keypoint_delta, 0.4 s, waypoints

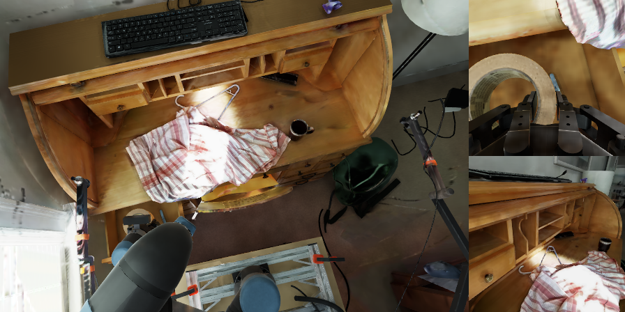R -351 1121 96, -4 90 43, 100 1 7, 24. Camera 1260, 0 94 33, 100 0 0

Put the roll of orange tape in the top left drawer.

R465546505528500504481499501
